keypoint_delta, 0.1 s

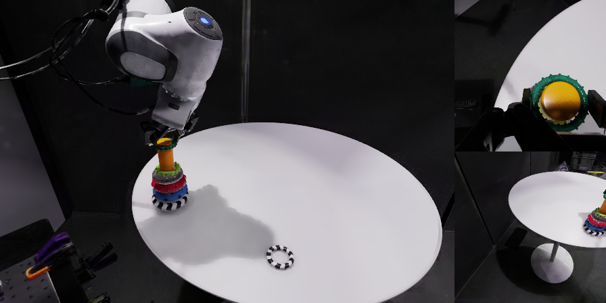R -166 303 605, -37 82 42, 77 2 64, 64. Camera 491, 0 48 88, 100 1 0

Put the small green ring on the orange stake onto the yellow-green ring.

R497512500516499518491496492
